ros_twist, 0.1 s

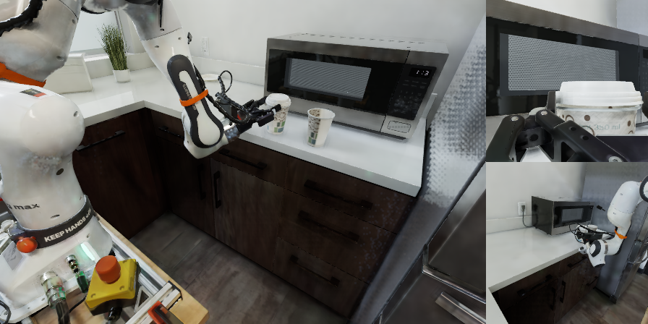R 682 -82 119, 83 -41 38, -44 -90 -1, 84. Camera -44 -509 405, 66 51 -55, 62 -78 2

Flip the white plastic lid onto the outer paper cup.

twist: {linear: {x: 0.000, y: 0.000, z: 0.000}, angular: {x: 0.00, y: 0.00, z: 0.00}}
gripper: {position: 0.070}
